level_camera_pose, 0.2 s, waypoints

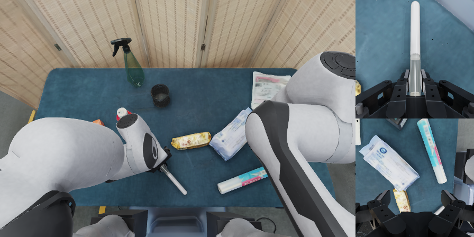R 243 569 183, -3 100 -3, -5 -3 -100, 85. L -76 842 131, 25 93 -28, -73 0 -69, 17. Camera 879, -1 92 39, 100 1 0
R561642296497600497495497400085 L481711283525593472427500431017

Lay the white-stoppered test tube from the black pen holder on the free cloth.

L482712283526593472427500432000
